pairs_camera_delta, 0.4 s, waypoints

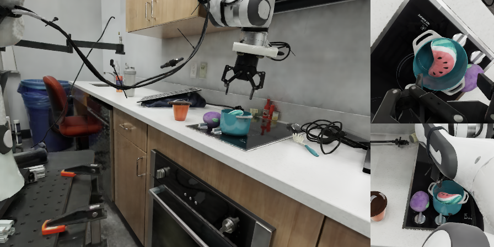R 196 -99 750, -18 95 27, -96 -22 15, 85. Camera 222, 7 -96 -26

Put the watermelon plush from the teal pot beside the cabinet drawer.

position x=-15 y=+74 z=+23 rotation rx=-0.4 ry=+3.6 rz=+0.8 grip=-22
